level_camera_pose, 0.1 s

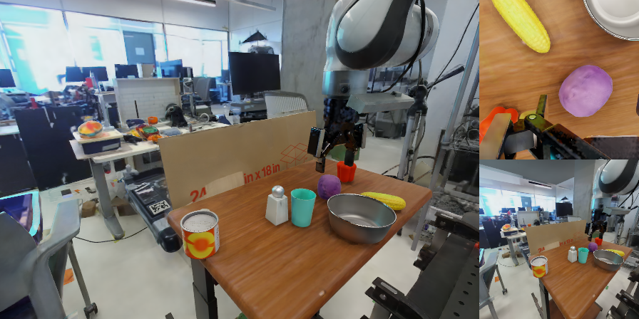R 222 213 511, 1 100 -2, -90 0 -43, 87. Camera 293, 0 34 94, 100 1 0
R555553378501600498410500457087

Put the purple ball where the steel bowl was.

R555563379500600500409500458087
